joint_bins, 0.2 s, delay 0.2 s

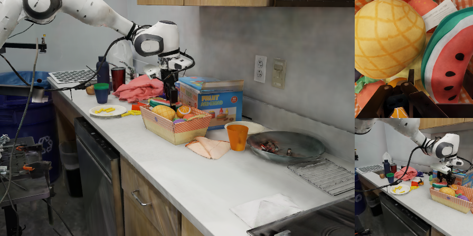R joints 6 39 -16 -85 18 125 -6, 727 -74 96, 7 8 -99, 19 98 9, 65. Camera 104 -1396 508, 42 85 -30, 90 -44 0

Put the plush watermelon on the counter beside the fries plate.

129 129 127 129 127 126 129 188
